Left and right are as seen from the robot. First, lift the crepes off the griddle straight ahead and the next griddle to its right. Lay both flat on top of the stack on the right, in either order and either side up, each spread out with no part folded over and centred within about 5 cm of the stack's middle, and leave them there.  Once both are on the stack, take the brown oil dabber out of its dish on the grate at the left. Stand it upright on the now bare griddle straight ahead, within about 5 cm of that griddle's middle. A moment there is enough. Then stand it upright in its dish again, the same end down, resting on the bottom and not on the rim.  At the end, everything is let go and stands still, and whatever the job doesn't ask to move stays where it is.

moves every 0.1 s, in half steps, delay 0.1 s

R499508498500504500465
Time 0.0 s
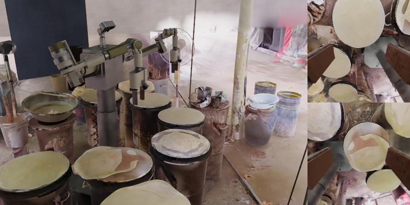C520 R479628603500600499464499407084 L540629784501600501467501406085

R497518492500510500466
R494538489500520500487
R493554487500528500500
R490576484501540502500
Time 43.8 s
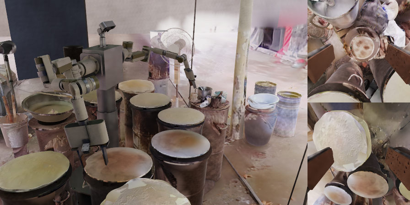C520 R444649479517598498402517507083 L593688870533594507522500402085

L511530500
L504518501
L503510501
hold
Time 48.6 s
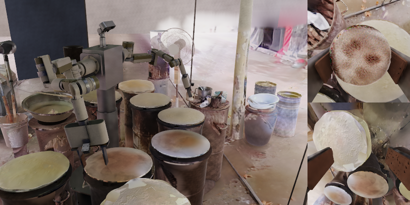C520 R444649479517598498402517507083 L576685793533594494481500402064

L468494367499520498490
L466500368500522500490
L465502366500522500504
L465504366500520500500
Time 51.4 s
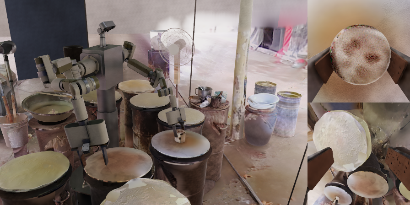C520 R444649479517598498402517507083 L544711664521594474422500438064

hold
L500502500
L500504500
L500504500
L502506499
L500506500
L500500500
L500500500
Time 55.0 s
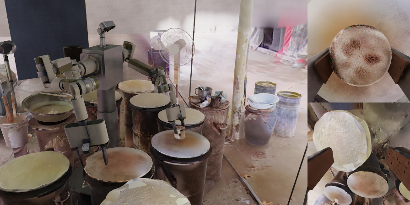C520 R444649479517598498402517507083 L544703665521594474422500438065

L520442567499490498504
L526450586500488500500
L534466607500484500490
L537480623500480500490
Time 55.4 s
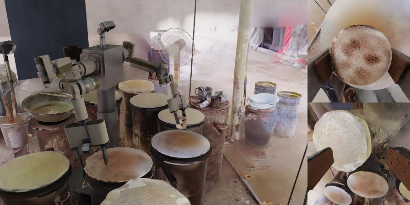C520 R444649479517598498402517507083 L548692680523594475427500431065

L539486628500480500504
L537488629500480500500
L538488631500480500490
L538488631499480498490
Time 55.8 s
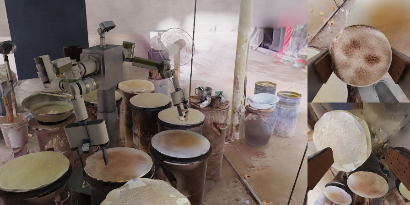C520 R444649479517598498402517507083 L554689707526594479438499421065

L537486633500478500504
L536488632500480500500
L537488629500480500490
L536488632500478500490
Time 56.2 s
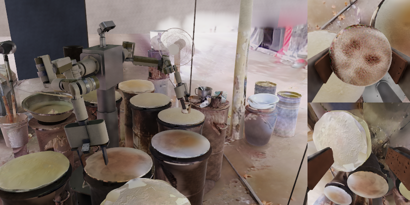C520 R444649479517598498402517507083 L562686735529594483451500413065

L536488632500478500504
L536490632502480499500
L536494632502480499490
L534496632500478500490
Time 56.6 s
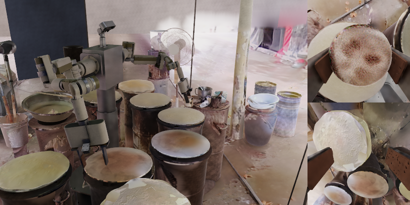C520 R444649479517598498402517507083 L570684763532594489465501406064

L534498632500480500504
L534502632500480500500
L533504630500478500490
L533504630500478500490
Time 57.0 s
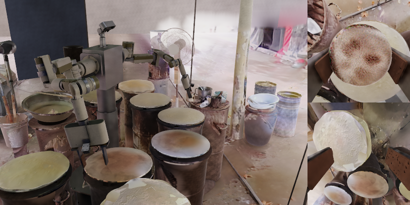C520 R444649479517598498402517507083 L577683790533594494479501402064

L532504633500480500504
L532504633500480500500
L531506631500478500490
L533504630500478500490
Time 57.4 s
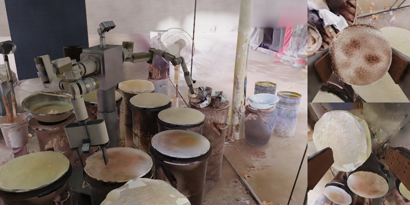C520 R444649479517598498402517507083 L584684818534594499494501400065

L531504631500480500504
L531504629500480500500
L531508623500480500490
L529510617500480500490
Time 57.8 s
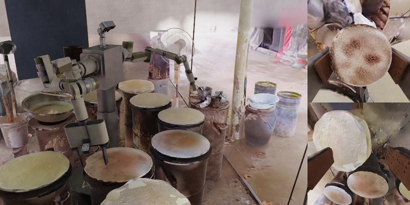C520 R444649479517598498402517507083 L591685846534594504509500400065

L523522600500484500504
L519532578500488500500
L511544555501492502490
L508554535501494502490
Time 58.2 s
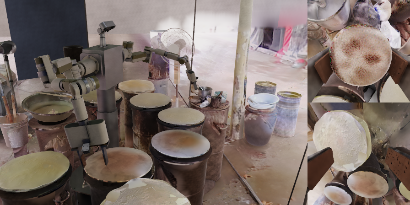C520 R444649479517598498402517507083 L596691866534594507521500402065

L504560518500496500504
L499564504
L496560501501500502490
L496552501
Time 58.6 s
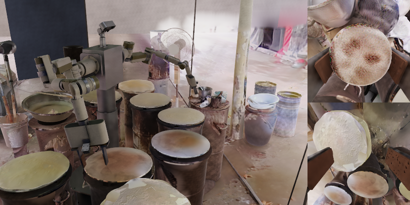C520 R444649479517598498402517507083 L597703869533594507522500403065

L498536501500500500504
L498526501
L500514500500500500490
L500508500
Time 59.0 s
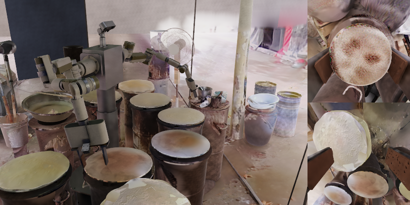C520 R444649479517598498402517507083 L597710869533594508522500403065

L500504500500500500504
hold
L500500500500500500490
hold
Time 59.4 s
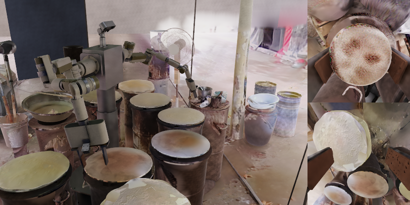C520 R444649479517598498402517507083 L597711869533594508522500403065

L500500500500500500521
L500500500500500500521
L500500500500500500507
hold
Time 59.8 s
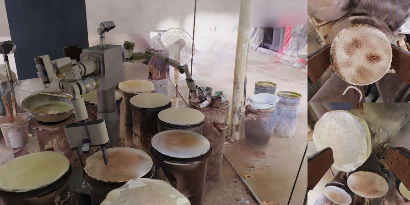C520 R444649479517598498402517507083 L597711869533594508522500403084

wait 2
L500490500
L500478500
L499454498
L497434499
L490412497
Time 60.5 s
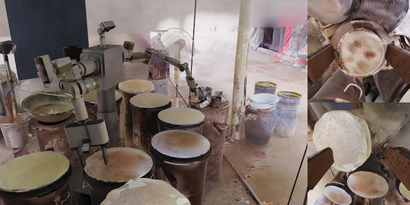C520 R444649479517598498402517507083 L596705869533594508522501403084

L483396493
L474392488
L466394487
L466410489
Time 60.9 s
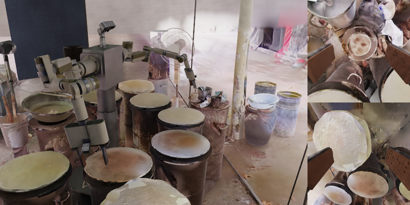C520 R444649479517598498402517507083 L591683867533594508522501402084

L471428489
L480454492
L490472495
L495486498
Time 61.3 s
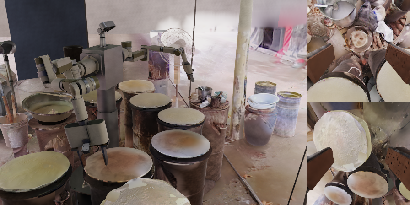C520 R444649479517598498402517507083 L586670865533594508522501402084

L500496500
hold
hold
hold
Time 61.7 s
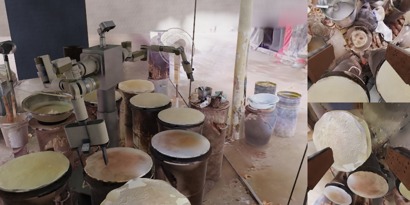C520 R444649479517598498402517507083 L585669865533594508522501402084

hold
hold
hold
hold
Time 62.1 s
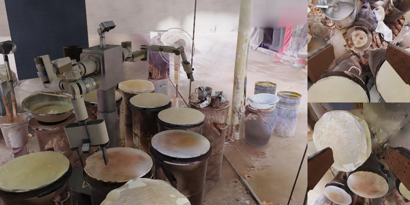C520 R444649479517598498402517507083 L585669865533594508522501402084

hold
hold
hold
hold
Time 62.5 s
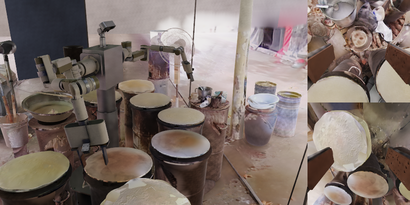C520 R444649479517598498402517507083 L585669865533594508522501402084

hold
hold
hold
hold
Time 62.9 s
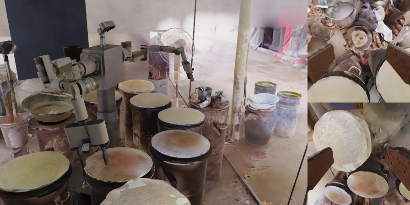C520 R444649479517598498402517507083 L585669865533594508522501402084

done
